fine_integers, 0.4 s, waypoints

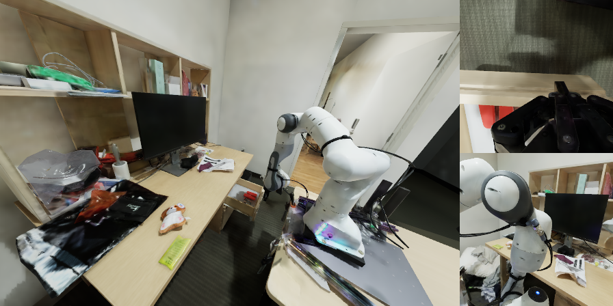R 300 -287 -206, -3 -4 -100, -17 98 -4, 0. Camera 180 600 554, 46 -79 -42, -83 -54 12
29999,-28703,-20576,2621,-30997,634,29

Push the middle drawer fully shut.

29664,-28696,-25891,1918,-31128,1064,9
